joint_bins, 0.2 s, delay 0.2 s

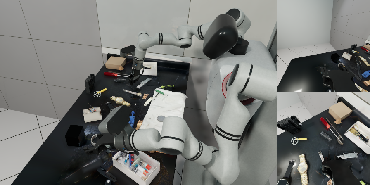R joints 55 99 -99 -53 -149 -84 237, 476 -281 45, 24 -16 -96, -56 -83 0, 20. L joints -10 -112 45 115 128 89 -150, 432 332 216, 80 -21 -56, -26 -97 0, 63. Camera 154 758 804, 21 -76 -61, -97 -26 -1

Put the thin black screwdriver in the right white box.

128 128 128 129 128 128 128 80 128 128 128 128 128 128 128 255
